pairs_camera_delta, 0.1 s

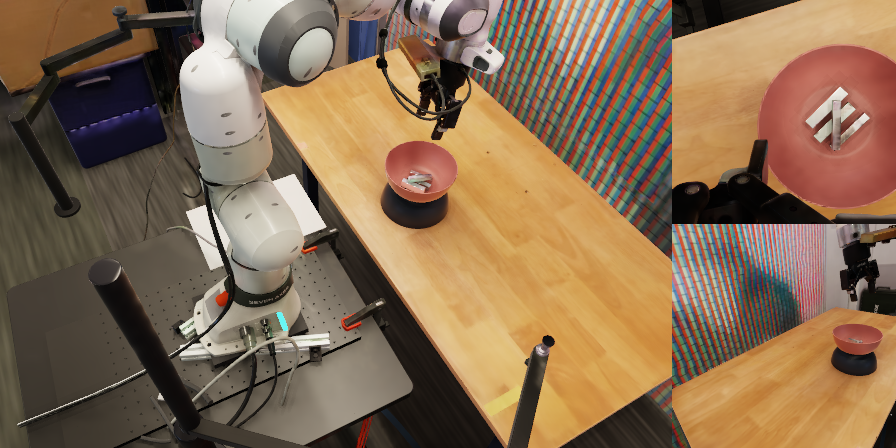R 195 -206 1207, -22 73 65, -24 -69 69, 83. Camera 1079, 0 -62 -79

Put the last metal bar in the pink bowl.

position x=+2 y=-7 z=+6 rotation rx=+1.5 ry=-0.9 rz=+0.6 grip=+1
